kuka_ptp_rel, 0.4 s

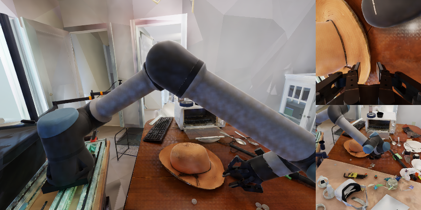R joints -210 -29 62 -77 -82 -64, 600 -151 48, -55 48 -69, 28 -67 -69, 32. Camera 230 -480 492, 23 93 -27, 97 -26 -5

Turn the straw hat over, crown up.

PTP_REL {A1 -0.37, A2 -0.69, A3 -2.05, A4 2.82, A5 -0.27, A6 -0.27}
GRIP(31.5)
